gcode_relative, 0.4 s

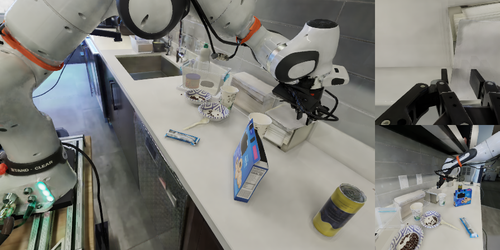R 844 -107 146, 40 4 -92, -9 100 1, 36. Camera 182 -506 497, 36 75 -56, 92 -38 9

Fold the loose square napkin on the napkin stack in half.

G91 G1 X5.2 Y0.2 Z-8.7
